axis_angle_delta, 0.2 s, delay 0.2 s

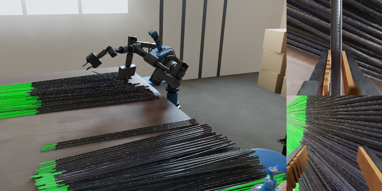R 781 -314 161, 80 -4 -60, -59 -30 -75, 45. L 478 252 158, 14 -28 -95, -88 -47 1, 9. Base. Camera 729 2212 770, -19 -92 -34, -98 20 0

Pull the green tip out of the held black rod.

right position: -6.4 7.3 0.3; rotation: -0.40 -0.89 -0.22 0.8; gripper: 4.6
left position: 0.0 0.0 0.0; rotation: -0.56 0.56 0.61 0.1; gripper: 0.0
base: 0.0 0.0 0.0
